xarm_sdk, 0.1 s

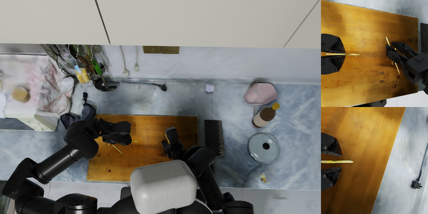R 384 -22 34, 54 22 -81, 36 -93 -1, 24. L 347 163 138, -1 -47 -88, -100 1 0, 1. Camera 62 -10 1304, 37 2 -93, 3 -100 -1
right.set_servo_cartesian([383.9, -22.3, 34.3, -179.6, -35.9, 21.1])
right.set_gripper_position(222)
left.set_servo_cartesian([346.9, 162.9, 138.5, 179.8, -28.0, -90.4])
left.set_gripper_position(11)

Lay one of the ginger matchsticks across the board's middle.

right.set_servo_cartesian([384.0, -22.4, 34.4, -179.6, -36.0, 21.1])
right.set_gripper_position(217)
left.set_servo_cartesian([348.9, 155.0, 127.5, 179.7, -28.0, -90.4])
left.set_gripper_position(0)
